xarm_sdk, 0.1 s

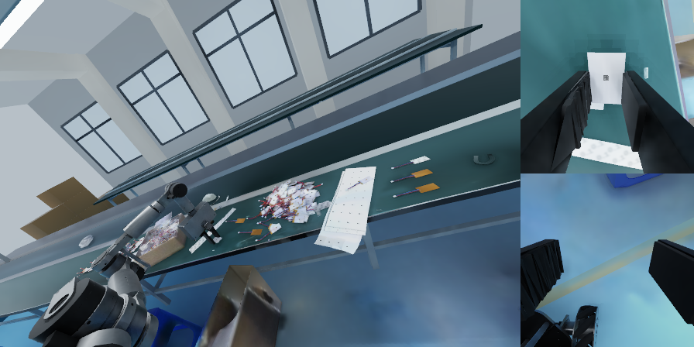R 495 -391 -381, 27 2 -96, 2 -100 -2, 72. L 589 722 33, 0 -1 -100, -100 -6 0, 26. Base. Head 41 34. Camera 359 15 517, 63 65 -42, 49 -76 -43
right.set_servo_cartesian([495.1, -391.4, -380.6, -179.0, -15.9, 1.1])
right.set_gripper_position(850)
left.set_servo_cartesian([589.4, 722.2, 33.0, 179.9, -0.3, -86.6])
left.set_gripper_position(304)
base.move(0.0, 0.0, 0.0)
head.move(41.3, 34.4)

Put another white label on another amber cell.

right.set_servo_cartesian([495.1, -391.4, -380.6, -179.0, -15.8, 1.1])
left.set_servo_cartesian([614.9, 688.5, 35.1, 180.4, -0.1, -83.9])
left.set_gripper_position(285)
head.move(41.2, 34.4)
